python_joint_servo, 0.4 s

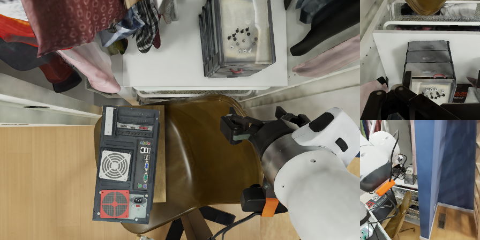R joints -91 51 104 -151 -83 137 49, 468 153 218, 42 15 -90, -39 92 -3, 89. Camera 372 317 731, 5 -7 -100, 37 -93 8
arm.servo_j([-1.581, 0.889, 1.809, -2.629, -1.444, 2.390, 0.853])
arm.gripper.move(0.089)

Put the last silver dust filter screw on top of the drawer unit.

arm.servo_j([-1.629, 0.947, 1.837, -2.638, -1.451, 2.418, 0.800])
